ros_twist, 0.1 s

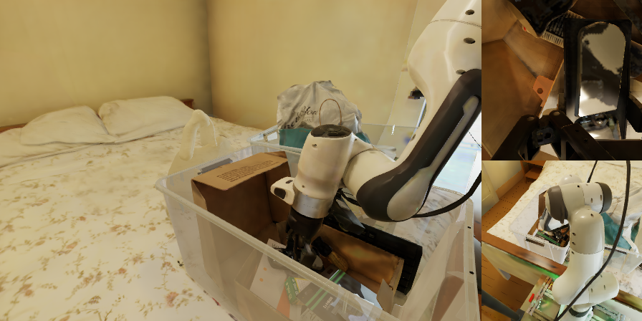R 423 387 -18, 12 7 -99, -79 61 -6, 61. Camera 176 765 449, 69 -59 -41, -66 -75 -2

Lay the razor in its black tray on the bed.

twist: {linear: {x: 0.037, y: 0.031, z: 0.069}, angular: {x: 0.00, y: 0.00, z: 0.00}}
gripper: {position: 0.021}
